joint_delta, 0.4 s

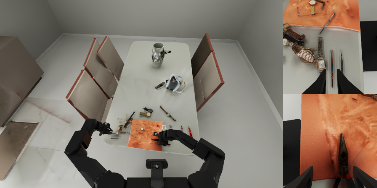R joints -42 34 64 -92 -49 31 57, 388 -64 51, 7 47 -88, 99 -14 0, 57. L joints 61 -48 -73 51 -12 -73 47, 455 340 83, -1 -73 -68, -100 3 -1, 16. Camera -53 43 1200, 64 3 -77, 1 -100 -3

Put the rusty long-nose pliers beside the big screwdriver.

R498495503519510508487501 L500500500500500500500501
